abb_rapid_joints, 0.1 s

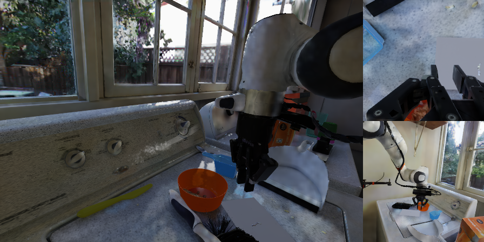R joints 25 26 6 -108 -5 134 -37, 544 322 61, 0 -1 -100, -94 33 0, 28. Camera 345 668 300, 78 -57 -26, -58 -81 7
MoveAbsJ [25.1,25.9,6.0,-108.1,-4.7,134.1,-37.2], vmax, fine, tool0;
g_MoveTo 28.1;

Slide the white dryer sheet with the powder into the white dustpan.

MoveAbsJ [24.8,26.5,5.9,-109.0,-4.7,135.9,-37.4], vmax, fine, tool0;
g_MoveTo 28.3;
